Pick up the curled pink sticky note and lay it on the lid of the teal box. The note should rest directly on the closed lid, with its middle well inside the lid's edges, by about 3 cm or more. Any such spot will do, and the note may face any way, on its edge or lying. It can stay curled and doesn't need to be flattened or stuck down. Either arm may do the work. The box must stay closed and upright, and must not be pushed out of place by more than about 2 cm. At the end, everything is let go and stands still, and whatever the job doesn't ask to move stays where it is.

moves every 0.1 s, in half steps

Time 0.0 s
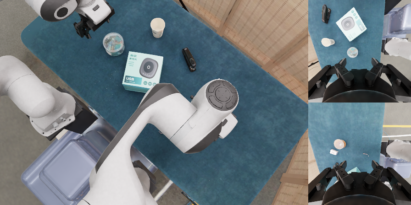C576 R536699286500600503432502427085e454616198 L448697371501600502430502429085e363616286

R486524497499486503500
R470548495497470503500
R456572492498460505492
R447590492498456505492
R453582491498462505492
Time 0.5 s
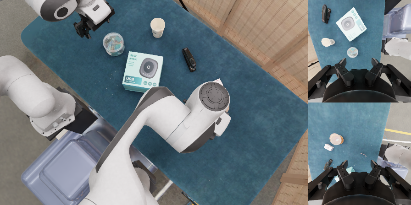C576 R531707285498600500445499416077e455616197 L448697371501600502430502429085e363616286

R455584490498462505500
R458584492499462503500
R465576493499464503500
R464584491497464503492
R464590491497462503492
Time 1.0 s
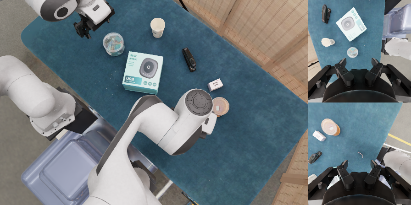C576 R523721284496600499464498407073e458615196 L448697371501600502430502429085e363616286

R471584493497464503493
R471592493495462504500
R474596494493460505500
R476588495493464505500
R478594494493462505492
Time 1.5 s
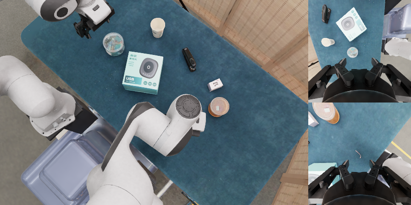C576 R518735283494600497485496401070e464613200 L448697371501600502430502429085e363616286

R478600494494460507492
R482586494493464505492
R484584493493462505500
R487578495493462505500
R490568496493464505500
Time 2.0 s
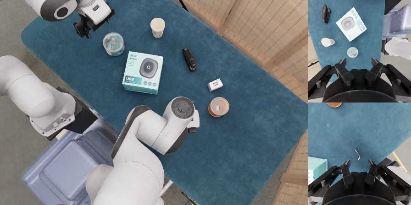C576 R515749283493600494507495400061e473609211 L448697371501600502430502429085e363616286

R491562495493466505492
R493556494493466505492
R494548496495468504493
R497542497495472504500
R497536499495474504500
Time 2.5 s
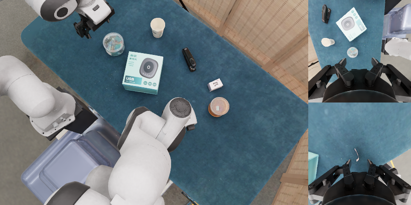C576 R514756282492599491525493403054e479607220 L448697371501600502430502429085e363616286

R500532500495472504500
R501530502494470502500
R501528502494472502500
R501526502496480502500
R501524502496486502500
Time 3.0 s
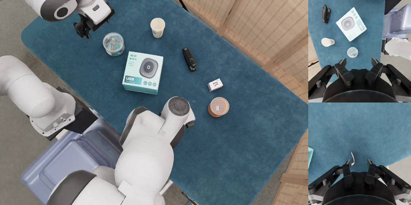C576 R513760282492599489538492408054e482607225 L448697371501600502430502429085e363616286

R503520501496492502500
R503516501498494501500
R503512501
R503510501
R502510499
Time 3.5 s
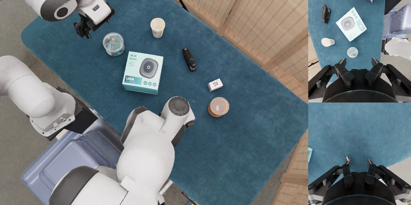C576 R513761282492599488539492408054e482607227 L448697371501600502430502429085e363616286

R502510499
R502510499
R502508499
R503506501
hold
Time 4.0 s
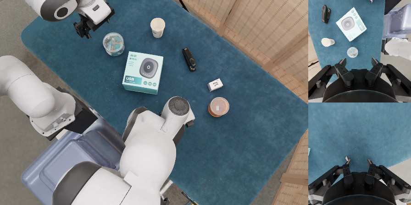C576 R513762282492599487541492409054e484608229 L448697371501600502430502429085e363616286

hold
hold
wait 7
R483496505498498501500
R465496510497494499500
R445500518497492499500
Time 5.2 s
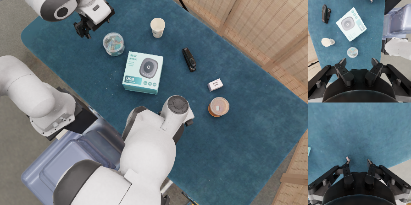C576 R512762283492599487543491410054e484608230 L448697371501600502430502429085e363616286

R427502522496492500500
R424508521496494500500
R426514515496496500500
R445522508496498500500
R460530503496498502500
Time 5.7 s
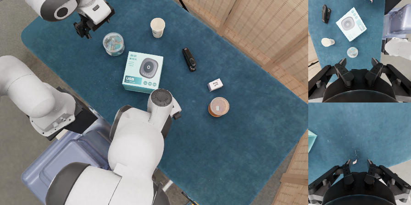C576 R502763287495599485550489414054e482608232 L448697371501600502430502429085e363616286

R477540501
R484546498
R488542498496504502500
R488534498496504502500
R490524502496504502491
